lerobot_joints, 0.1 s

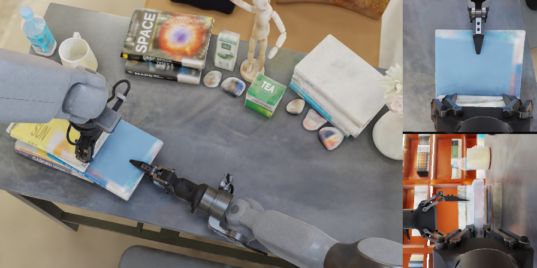R joints -19 68 -74 64 137 -7 -43, 415 202 66, 27 96 0, 0 0 -100, 15. L joints 128 60 -49 -96 -42 16 31, 435 287 88, 2 5 -100, -97 26 0, 87. Camera 118 -30 1077, 37 8 -92, 21 -98 0
{"right_j1.pos": -19.2, "right_j2.pos": 68.0, "right_j3.pos": -73.5, "right_j4.pos": 64.2, "right_j5.pos": 137.5, "right_j6.pos": -6.9, "right_j7.pos": -43.0, "right_grip.pos": 17, "left_j1.pos": 127.6, "left_j2.pos": 60.3, "left_j3.pos": -49.1, "left_j4.pos": -96.0, "left_j5.pos": -42.3, "left_j6.pos": 16.3, "left_j7.pos": 31.3, "left_grip.pos": 97}

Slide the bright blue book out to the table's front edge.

{"right_j1.pos": -19.9, "right_j2.pos": 63.7, "right_j3.pos": -73.2, "right_j4.pos": 67.1, "right_j5.pos": 136.0, "right_j6.pos": -7.2, "right_j7.pos": -44.4, "right_grip.pos": 0, "left_j1.pos": 127.6, "left_j2.pos": 60.3, "left_j3.pos": -49.1, "left_j4.pos": -96.0, "left_j5.pos": -42.3, "left_j6.pos": 16.3, "left_j7.pos": 31.3, "left_grip.pos": 97}
